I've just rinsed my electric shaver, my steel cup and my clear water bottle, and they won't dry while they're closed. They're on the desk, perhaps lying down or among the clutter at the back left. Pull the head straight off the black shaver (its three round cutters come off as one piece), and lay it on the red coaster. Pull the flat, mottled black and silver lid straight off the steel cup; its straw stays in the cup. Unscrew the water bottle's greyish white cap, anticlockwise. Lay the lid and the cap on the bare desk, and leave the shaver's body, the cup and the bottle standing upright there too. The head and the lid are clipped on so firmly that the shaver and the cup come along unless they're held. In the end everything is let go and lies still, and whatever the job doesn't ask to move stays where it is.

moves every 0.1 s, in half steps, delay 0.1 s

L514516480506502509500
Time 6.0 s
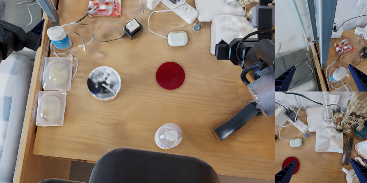C581 R563726319498582557600502501104e594698236 L430725337531556577593500463103e406715226

L531534462512506516500
L539542446511508514500
L535536443513506511500
L533534444512506510500
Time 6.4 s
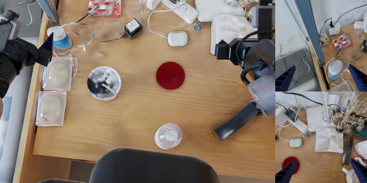C581 R563726319498582557600502501104e594698236 L436732328528552581590514460103e411716211

L530532440511508506500
L529530436511508504500e500468406
L526530435511506502500e492458410
L518520459504504501500
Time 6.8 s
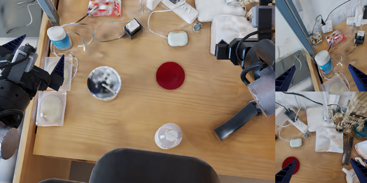C581 R563726319498582557600502501104e594698236 L442736317530545584588521457103e415714195

L516518460503504495500
L523516448510506492500
L524530431506506490500
L515522456503504495500e474460467
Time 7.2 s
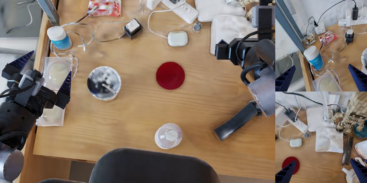C581 R563726319498582557600502501104e594698236 L447740306536538585587520454103e411704182

L518522461503504493500e461460482
L530522450505508487500
L535532437505510485500
L541536444504510483500
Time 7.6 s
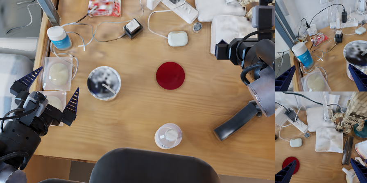C581 R563726319498582557600502501104e594698236 L452743297543530585586516451103e401695181

L546540449502510481500
L544536459500510484500
L529524475500508492500
L525520484501506494500
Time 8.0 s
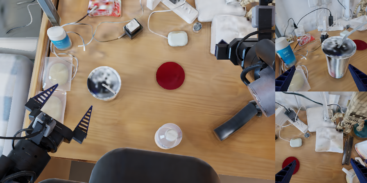C581 R563726319498582557600502501104e594698236 L460750288551524583584507446103e392692188

L528518488500506492500
L526520488501506494500
L521514493501504494500
L517512494501504496500
